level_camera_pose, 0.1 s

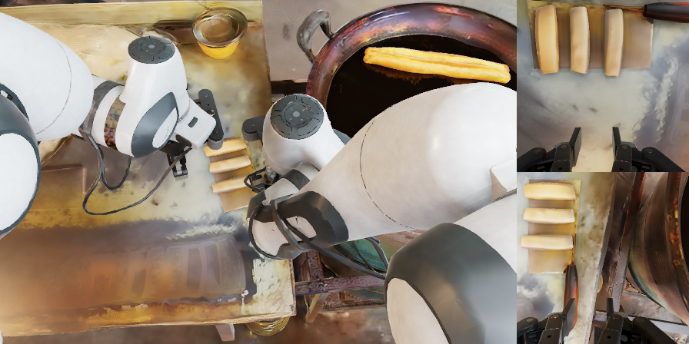R 53 838 410, 1 98 20, 96 -6 26, 38. L -168 872 473, -3 100 -3, 27 -2 -96, 38. Camera 970, 0 88 47, 100 0 0
R513709353501598520596494526038 L458718368497600497527498404038

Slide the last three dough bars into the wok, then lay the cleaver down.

R501725362495599516597500525038 L448710352500600499526499403037
